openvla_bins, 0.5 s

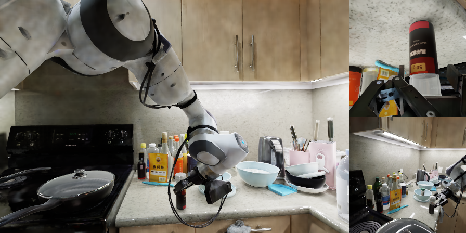R 27 301 703, -52 65 55, -72 1 -69, 64. Camera 387, -2 -100 -1

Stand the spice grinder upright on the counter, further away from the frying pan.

137 113 118 128 128 128 184
